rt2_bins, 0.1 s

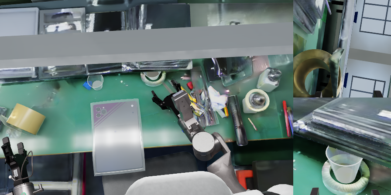R 407 -96 56, 89 29 -34, 31 -95 0, 70. L 305 413 123, 98 17 -14, 12 15 98, 70. Camera 105 28 1089, 26 -5 -96, -20 -98 0

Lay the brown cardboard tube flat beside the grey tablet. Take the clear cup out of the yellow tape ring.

0 128 128 128 128 128 128 0 127 128 126 127 128 128 0
